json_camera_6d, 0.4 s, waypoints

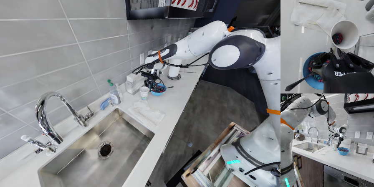R 87 -32 834, -13 89 43, -84 -33 42, 26. Camera 596, -3 -76 -65
{"arm": {"position": [0.087, -0.032, 0.834], "rotation": [-0.519, 0.311, -0.796, -0.845, -0.330, 0.422], "gripper": 0.026}}

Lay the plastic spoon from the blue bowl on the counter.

{"arm": {"position": [0.090, -0.035, 0.830], "rotation": [-0.526, 0.313, -0.791, -0.841, -0.332, 0.428], "gripper": 0.026}}
